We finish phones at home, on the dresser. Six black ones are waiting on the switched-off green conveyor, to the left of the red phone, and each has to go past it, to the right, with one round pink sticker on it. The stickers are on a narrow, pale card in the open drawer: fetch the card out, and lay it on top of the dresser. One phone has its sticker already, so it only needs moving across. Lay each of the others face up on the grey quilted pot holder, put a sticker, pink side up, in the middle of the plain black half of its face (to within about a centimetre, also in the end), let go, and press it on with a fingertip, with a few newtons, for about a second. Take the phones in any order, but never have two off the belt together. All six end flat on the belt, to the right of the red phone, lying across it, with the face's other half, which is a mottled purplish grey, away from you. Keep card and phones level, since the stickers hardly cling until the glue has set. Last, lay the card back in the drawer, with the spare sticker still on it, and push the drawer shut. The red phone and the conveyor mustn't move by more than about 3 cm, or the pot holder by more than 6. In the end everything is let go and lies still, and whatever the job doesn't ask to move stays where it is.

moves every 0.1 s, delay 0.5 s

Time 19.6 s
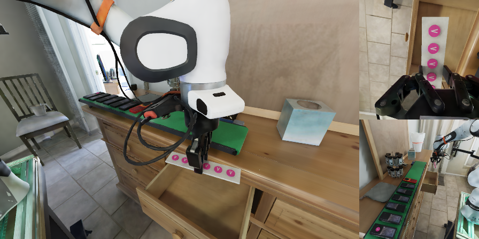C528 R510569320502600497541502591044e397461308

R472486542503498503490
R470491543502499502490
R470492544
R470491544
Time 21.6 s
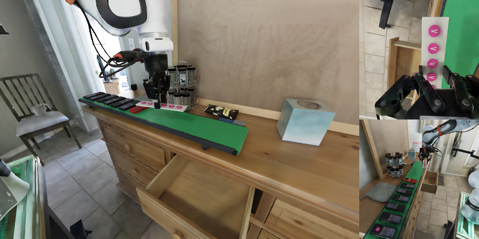C528 R477551375500600498538502592044e374448326

R476490545
R476489545
R476489545
R476488546
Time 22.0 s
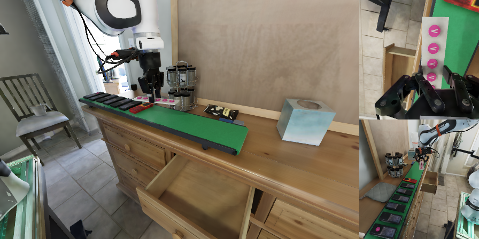C528 R470550387501600498538502592044e371447329

R476487546
R478486547
R479486547
R480486547
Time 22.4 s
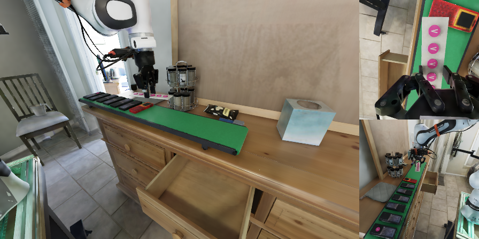C528 R463549399501600498538501592044e370447331

R481488547
R482489548
R482489549501499503490
R482489549501499503490
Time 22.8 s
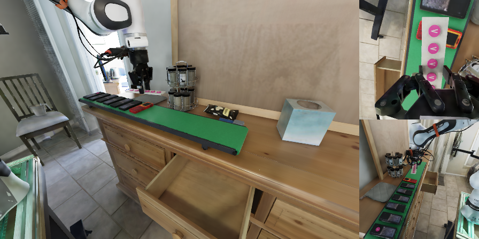C528 R454547412502600499539500592044e369447333

R484489547501500503490
R489490536501500503490
R492491532501500504490
R494491528501499504490
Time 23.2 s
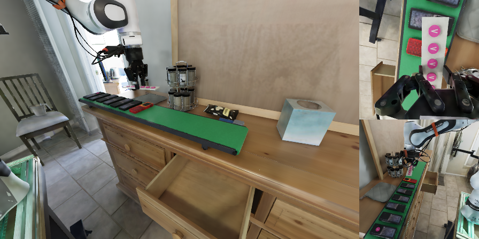C528 R447546424503600499539500592044e370448335

R495491526501499503490
R495492524501499503490
R496492521501499503490
R496492518501499503490
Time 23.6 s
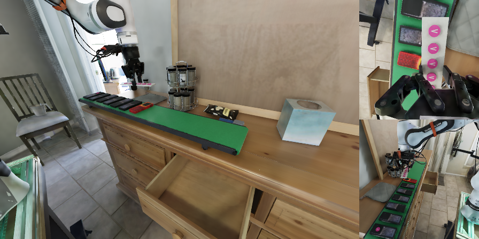C528 R441545434503600499539500592044e374449337

R497492517501500503490
R498492516
R498492516
R498492516
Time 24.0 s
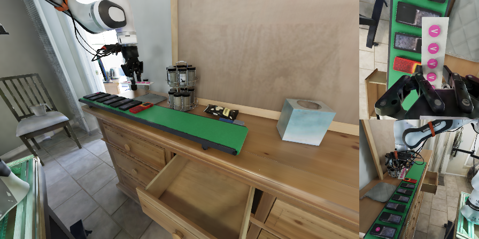C528 R439544439503600500539499592044e376451338

R499492513
R500493510500499503490
R502493508
R502493507
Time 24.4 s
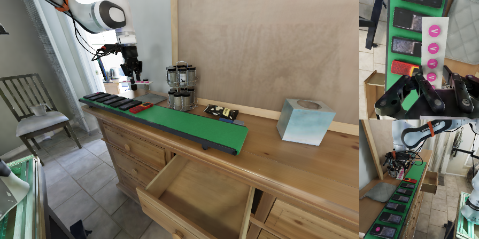C528 R437544442502600500539499592044e377451339

R502493507
R502493507
R502494507
R502496505
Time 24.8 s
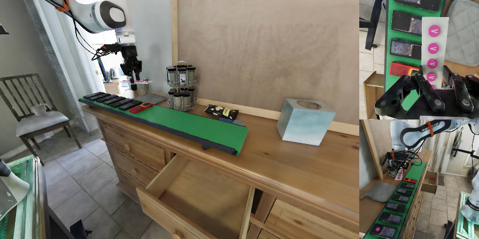C528 R436544443502600500539499592044e378452340

R501498503
hold
hold
hold
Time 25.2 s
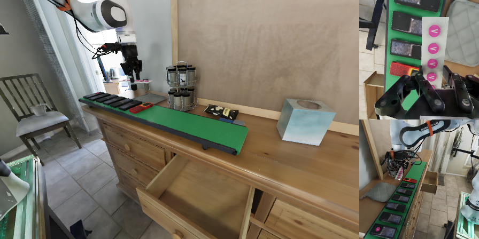C528 R436543444501600500539500592044e380452340

hold
hold
hold
hold
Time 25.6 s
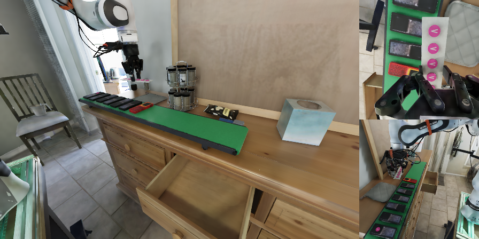C528 R437542445499600500539500592044e381453340

hold
hold
hold
R500501498e498499499
R500502498e499499499
R501503498e499499500
R500503498e499499500
R500503498
R500503498
R500503498
R500503498
R500503499
R501502499
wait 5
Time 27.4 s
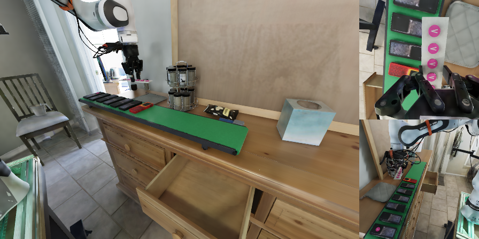C528 R436543445499600500538501592044e381453340

hold
hold
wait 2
R496502508500495500490
R492504515500491500490
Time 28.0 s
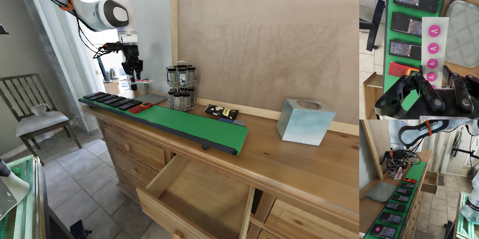C528 R437543445500600500539500592044e381453340

R486508527500484500490
R481512538500478501490
R478514546501475502490
R479514551501474504490
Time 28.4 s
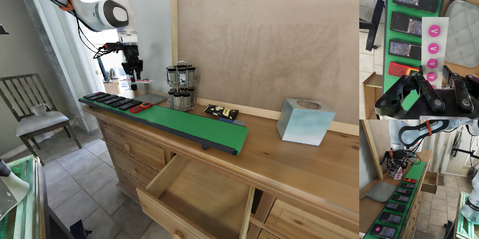C528 R437543445500600500538500592044e381453341

R481514553501474504490
R482514553501473505490
R482515552500473505490
R481515550499474505490
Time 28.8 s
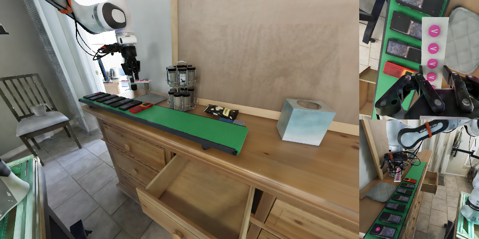C528 R432545451504600499521501598044e383455343

R481515548499474505490
R481515548498474505490
R482515547498474505490
R482516547497475505490
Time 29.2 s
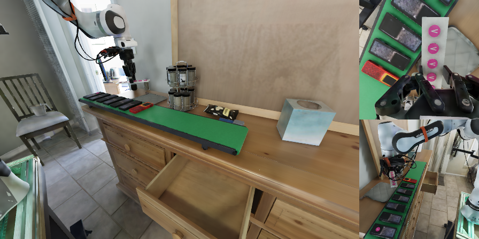C528 R425549464504600501494499600044e387460350

R483517547497475504490
R483518546497475504490
R484520546497475504490
R485521545497475504490
